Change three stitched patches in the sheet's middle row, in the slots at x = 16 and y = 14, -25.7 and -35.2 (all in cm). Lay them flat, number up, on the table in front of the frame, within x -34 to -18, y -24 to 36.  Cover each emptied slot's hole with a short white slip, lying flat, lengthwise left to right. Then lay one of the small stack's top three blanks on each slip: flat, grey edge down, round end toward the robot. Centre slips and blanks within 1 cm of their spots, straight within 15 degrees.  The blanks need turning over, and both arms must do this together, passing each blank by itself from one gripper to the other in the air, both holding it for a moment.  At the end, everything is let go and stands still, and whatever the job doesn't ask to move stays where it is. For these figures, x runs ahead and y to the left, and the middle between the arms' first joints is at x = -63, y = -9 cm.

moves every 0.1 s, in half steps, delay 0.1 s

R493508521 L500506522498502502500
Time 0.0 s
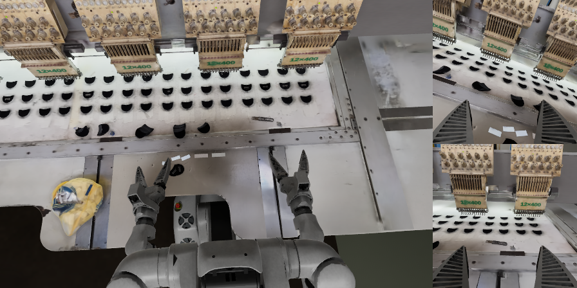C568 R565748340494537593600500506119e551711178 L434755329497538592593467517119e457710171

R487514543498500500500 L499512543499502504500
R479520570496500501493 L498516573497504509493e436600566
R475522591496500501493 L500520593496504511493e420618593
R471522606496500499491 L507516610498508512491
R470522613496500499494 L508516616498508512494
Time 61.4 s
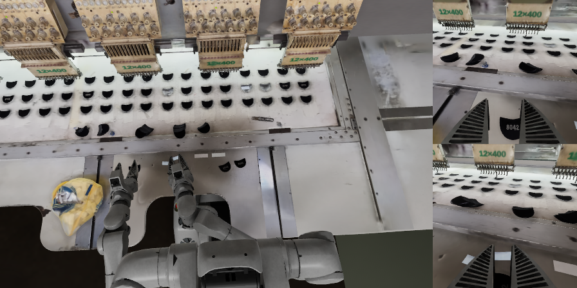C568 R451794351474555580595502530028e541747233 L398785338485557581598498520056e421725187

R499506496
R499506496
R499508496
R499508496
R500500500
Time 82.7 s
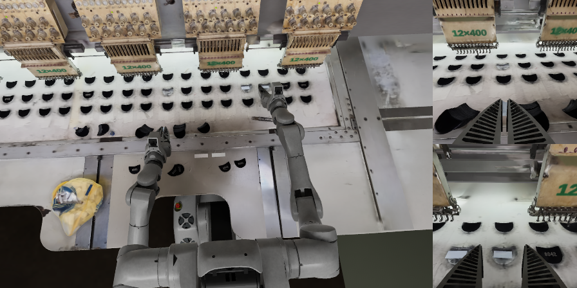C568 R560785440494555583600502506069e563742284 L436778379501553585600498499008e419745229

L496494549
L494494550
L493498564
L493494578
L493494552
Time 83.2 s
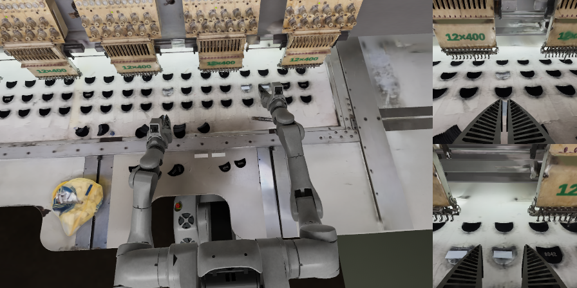C568 R560785440494555583600502506069e563742284 L436779394500553585600498501008e420746243

L495492552502498502500
L495496566500496502500
L493490580
L493488554
L493490554
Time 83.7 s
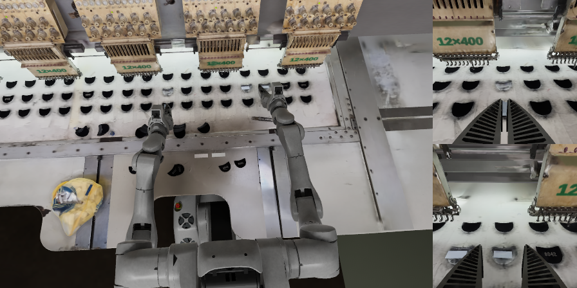C568 R560785440494555583600502506069e563742284 L435779408499553585600498503008e421745258

L495498566502498500500
L495494578
R488492492500498500500 L497500580502498502500
R479482483500494500500 L495508578
R479484483 L496506561502498500500
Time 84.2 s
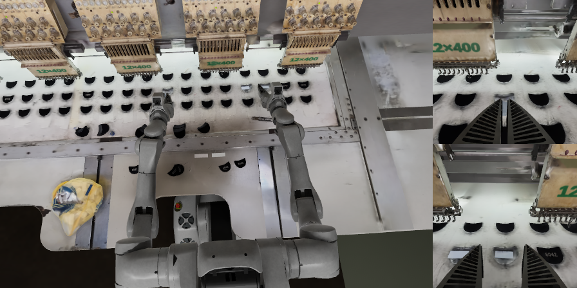C568 R558784439493555583600502507069e564743284 L435781423498554584600498504008e422741271

R465492473498492500500 L496512549
R449496460498488500500 L499522543
R446500456498488498500 L496522537502498502500
R444504455498488498500 L497516529
R439502453498488500500 L500516522
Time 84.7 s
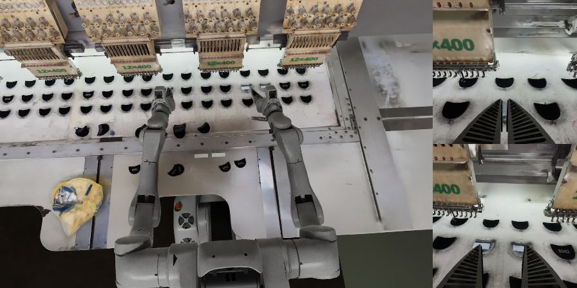C568 R548781432487555582599502514069e564745279 L434787433497553585600498506008e424737280

R439504452498488500500 L499518518
R462506468498492500500 L498508512
R462506468498492500500 L498502511
R449502460498490498500 L500504510
R437504452498488498500 L500506510
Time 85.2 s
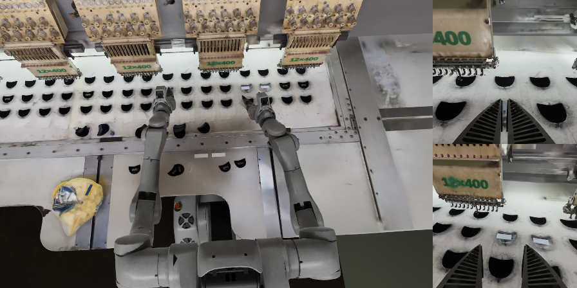C568 R537781422481556580597502522069e564747273 L434791436496553585600498506008e424736282

R460504470500492500500 L499502508
R460504468498492500496 L499496506
R446500458498490500500 L501494506
R437502452498488500500 L501496506
R460504468500492500500 L499496504
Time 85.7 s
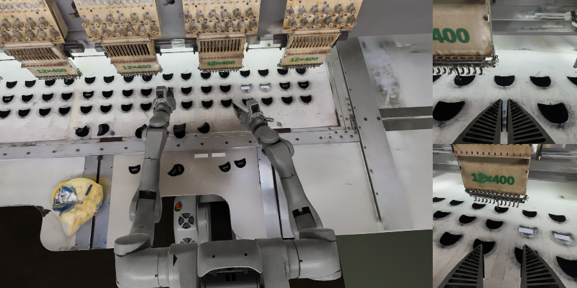C568 R524781413474557578595502530065e564748268 L434792437496553585600497506008e425735283

R460504468500492500500 L499494504502500502514
R449502460500490500500 L498496502502500502505
R441502453498488500500
R467504471498494498500
R464502470500494498500
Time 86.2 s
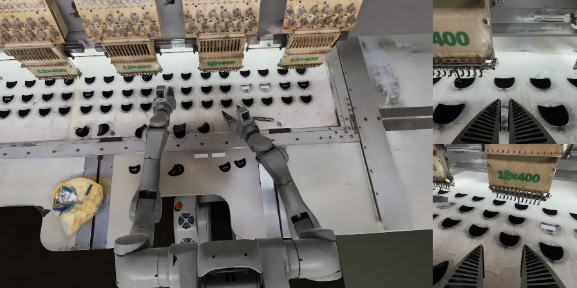C568 R513781404468558575593502538065e564750263 L434792438496552585600498506014e425735283

R446500458500490500500
R441502451498488500500
R467502471498492498500
R463502472500492498500 L500498500500500500517
R447500462500490500500 L500496500500500500517
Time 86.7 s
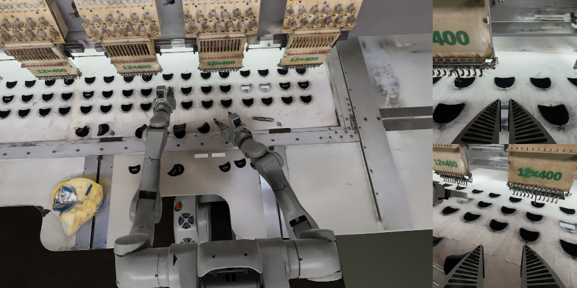C568 R502782396463559572590502544065e563750259 L434792437496552585600498506017e425735283

R444502455500490500500 L500494500500500500509
R467502471
R469508475498494498495 L499496494498500500530
R465512471500494498495 L499494492498500500530
R463510472500494500500 L496494490498498498514
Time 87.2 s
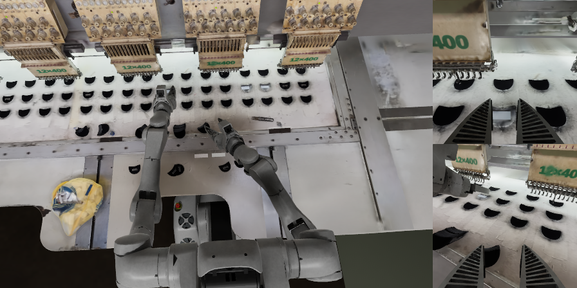C568 R491783387458559569586502551061e562751257 L435790437496552585600498505050e425736283

R470506477 L496496490
R475504482500496500500 L501496492
R482502489 L503500495
R491498497 L502498489500500500513
R496498501 L502496486500500500513
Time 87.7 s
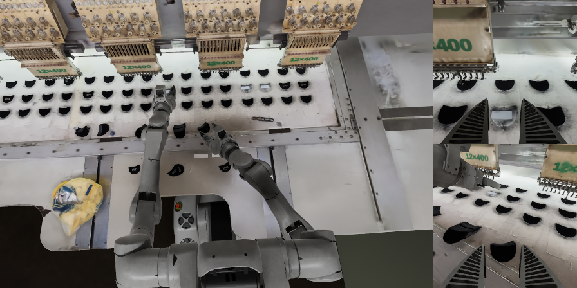C568 R486785382456560567585502553060e561751255 L434788436496552585600498506059e425736282

R496498501 L499498484498500498507
R496498501 L500500486
R496498501e511500504 L500498486
R496498503e513500506 L500498486
R503498504 L498500488
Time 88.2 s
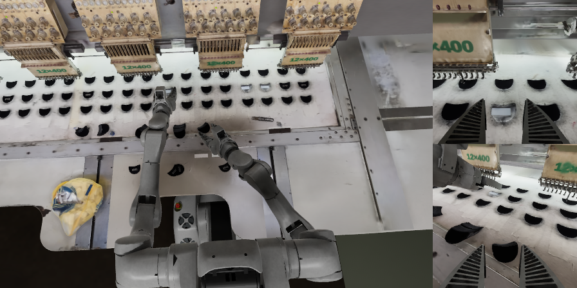C568 R485785382456560567585502553060e562751255 L434786433496552585600498506068e424738279

L500500490
L499502492
L499502496
L500504498
hold
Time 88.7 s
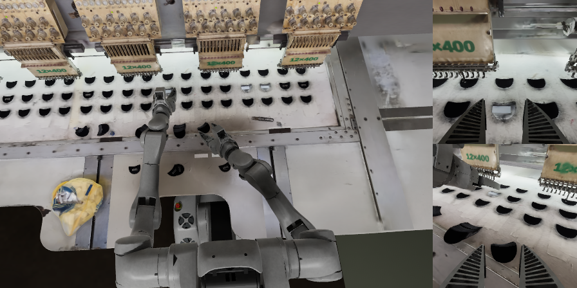C568 R485785383456560567585502553060e562751255 L434786432496552585600498506068e424738278

hold
hold
hold
hold
hold
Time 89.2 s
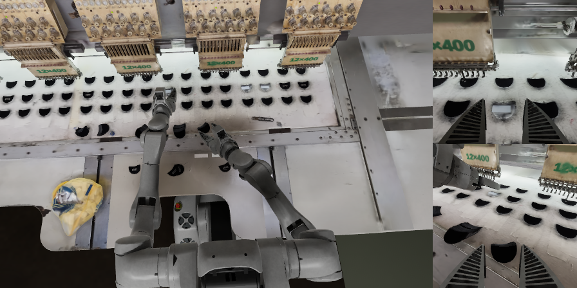C568 R485785383456560567585502553060e563751256 L434786432496553585600498506068e424738278

hold
R497502505500500500487
R495504509500500500487
R497504507
R497504507500500500488
R495504509500500500488
R495504509500500500495
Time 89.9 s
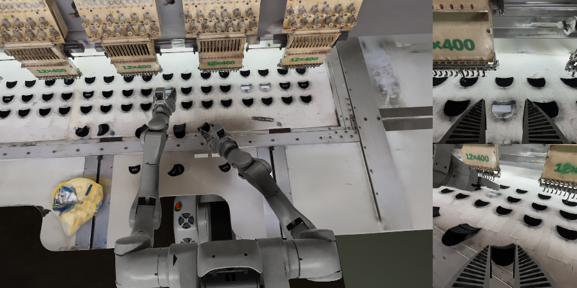C568 R484785384456560567585502553035e562751257 L434786431496553585600498506068e424738278

R495504509500500500489
R495504509500498500488
R497502507500498500495
R501506504
R500512502
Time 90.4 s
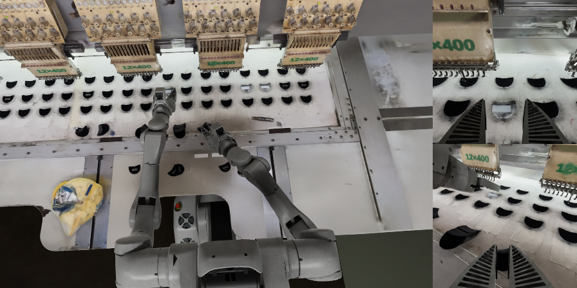C568 R483785386455559567584502554020e562750258 L434786432496553585600498506068e424738278

R500514500
R502514500
R502516500
R504516499
R504514497
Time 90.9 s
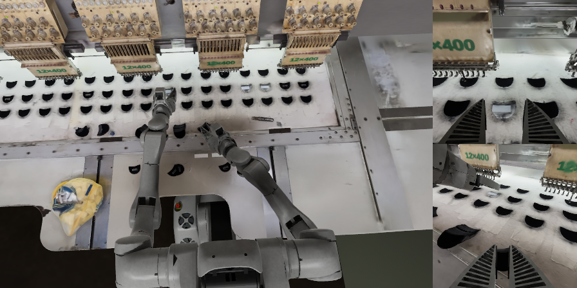C568 R483787386455559567584502554020e562750258 L434786432496553585600498506068e424738278

R504512497
R501512496
R501510496
R502510498
R504510497
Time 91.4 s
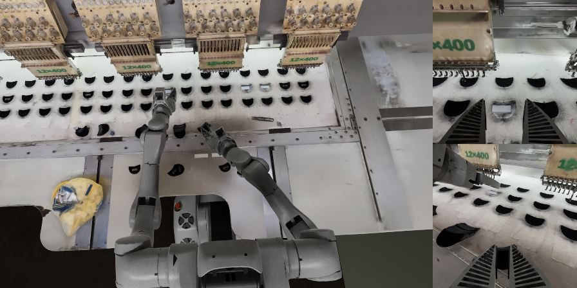C568 R483788386455559567584502554020e563750258 L434786432496553585600498506068e424738278

R504510497
R502512498
R502512498
R502510498
R502510498
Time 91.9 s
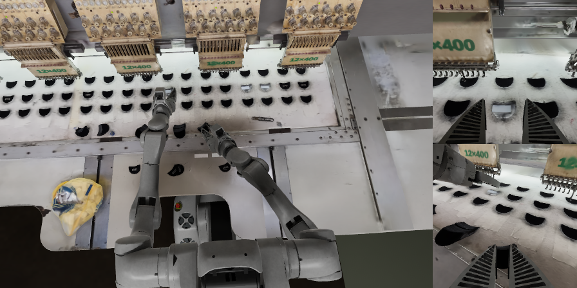C568 R483789386455559567584502554020e563750258 L434786432496553585600498506068e424738278

R503510495
R503512495
R503512495
R503514495
R500500500500500500500
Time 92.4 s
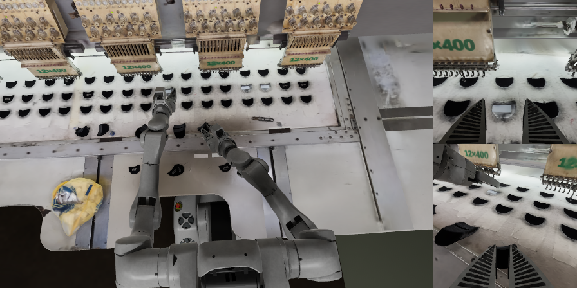C568 R483790387455559567584502554020e563750258 L434786432496553585600498506068e424738278

hold
hold
R502504500
R502504500
R502504500
R502504500
R502504500
R502504500
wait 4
R504494497
R507486495498500498500
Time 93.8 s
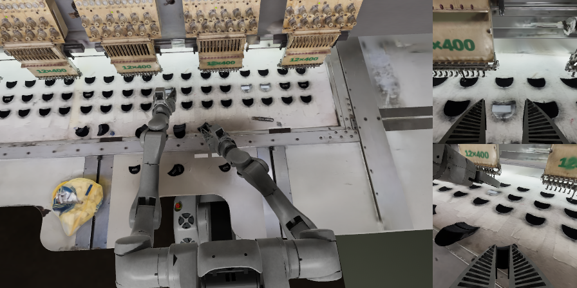C568 R483790387455559567584502554020e563750258 L434786432496553585600498506068e424738278

R505490495498500498539
R498492500500500500539
R496492503502500500520
R496492503
R496492501
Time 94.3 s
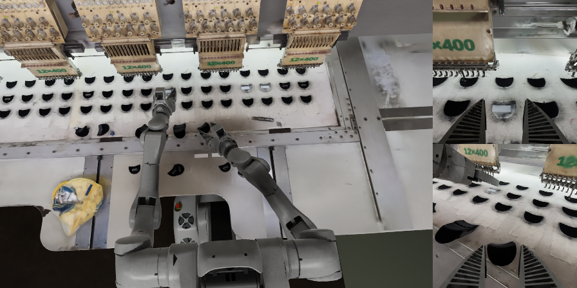C568 R484789386456560567584502554057e563750258 L434786432496553585600498506068e424738278

R496492501
R496496501
R498502500
R498508500
R500508500
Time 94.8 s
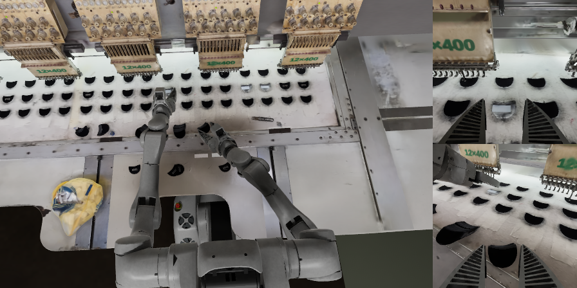C568 R484789386456560567584502554058e563750258 L434786432496553585600498506068e424738278

R500510500
R500512500
R502510500
R502506500
R500504498
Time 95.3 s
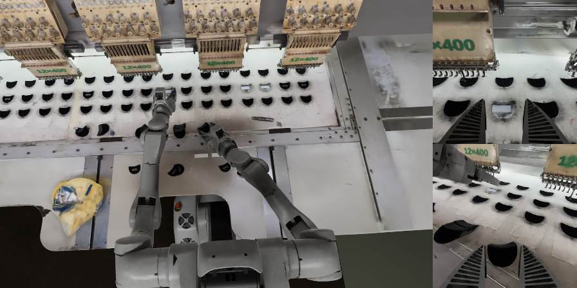C568 R484790386456560567584501554058e563750258 L434786432496553585600498506068e424738278

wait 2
R500494498
R500486498
R502494500
R502502502
R503506504
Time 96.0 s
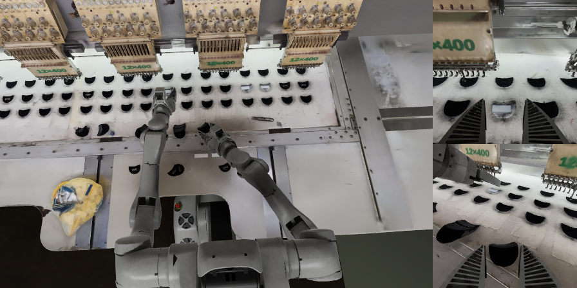C568 R483790386456560567584501554058e563750258 L434786432496553585600498506068e424738278

R502506502
R502504502500500500495
R500502500500500500495
R500502500500500500495
R500500500500500502495
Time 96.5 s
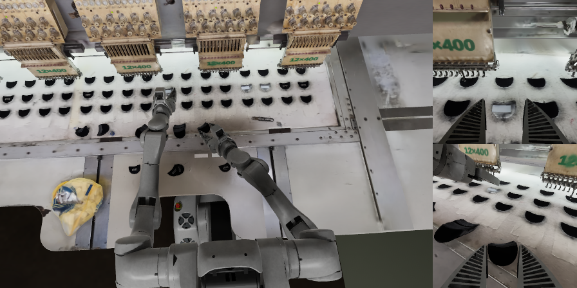C568 R484791386456560567584501554052e563750257 L434786432496553585600498506068e424738278

R500500500500500500495
R502502500500500500495
R502502502500502500495
R502500502500502500495
R502500502500500500495
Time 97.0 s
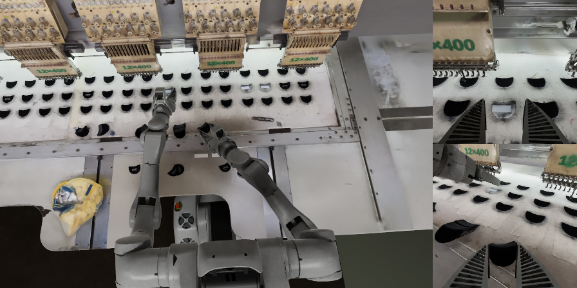C568 R483791386456559567584502554046e563751257 L434786432496553585600498506068e424738278

R502500500500500500495
R502500500500500500508
hold
hold
hold
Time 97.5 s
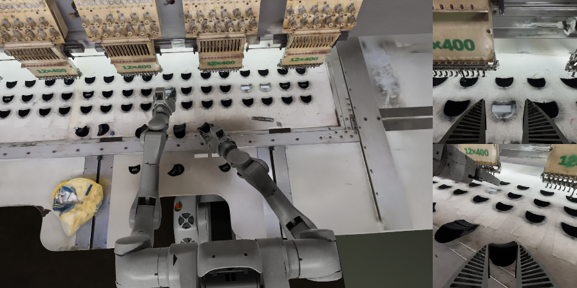C568 R483791386456559567584502554046e563751257 L434786432496553585600498506068e424738278

R500500500500500500514
R500500500500500500508
hold
hold
hold
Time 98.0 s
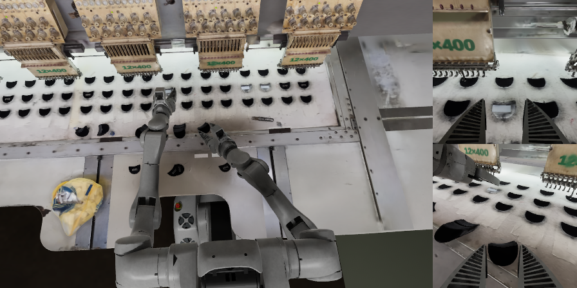C568 R484791386456559567584502554054e563751257 L434786432496553585600498506068e424738278

hold
R500492500
R500484500
R498490500
R496500501
R496504503
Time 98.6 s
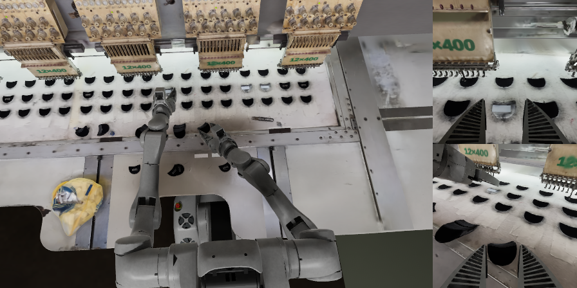C568 R484790386456560567584501554054e563751257 L434786432496553585600498506068e424738278

R494504501
R494502499500500500495
R494500499500500500495
R494500499500500500495
R496500499500498500495
